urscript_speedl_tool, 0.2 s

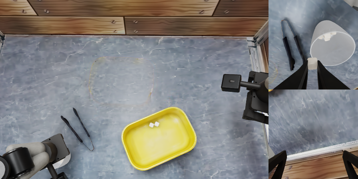R 315 570 157, 0 100 -1, 31 1 95, 89. L -258 646 31, -7 99 13, -89 0 -47, 14. Camera 777, -3 94 33, 100 3 0

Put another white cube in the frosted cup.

speedl(in_tool([0.000, 0.000, 0.000, 0.00, 0.00, 0.00]), a=5) # right
rq_move(2) # right
speedl(in_tool([0.001, 0.102, -0.044, 0.13, -0.02, -0.50]), a=5) # left
rq_move(229) # left
